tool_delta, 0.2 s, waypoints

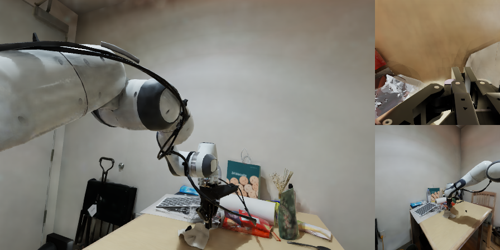R 108 349 807, 6 100 7, -72 9 -69, 9. Camera 396, 0 -9 100, 100 -5 0

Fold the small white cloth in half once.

R498537457500500502492
